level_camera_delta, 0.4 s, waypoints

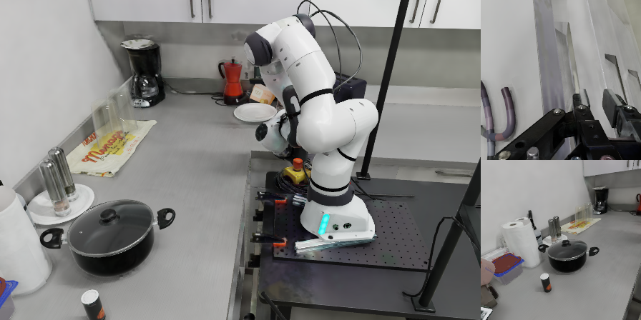R 299 871 1328, 65 67 36, -22 62 -75, 22. Camera 844, 0 54 84, 100 0 0

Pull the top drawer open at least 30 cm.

R526513507514500498499
